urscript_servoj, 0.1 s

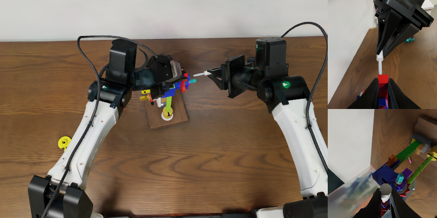R joints 7 92 89 -43 -34 86, 415 -108 298, 51 61 -60, -68 -15 -72, 11. L joints -19 97 86 -20 54 41, 393 -19 323, 24 -92 -32, -96 -16 -25, 10. Camera 50 42 932, 38 -1 -93, -3 -100 0
servoj([0.1225, 1.6123, 1.5609, -0.7504, -0.5854, 1.4936]) # right
rq_move(224) # right
servoj([-0.3268, 1.6983, 1.4985, -0.3572, 0.9339, 0.7171]) # left
rq_move(226) # left

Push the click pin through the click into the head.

rq_move(255) # right
servoj([-0.3182, 1.6935, 1.4738, -0.3192, 0.9499, 0.7017]) # left
rq_move(255) # left
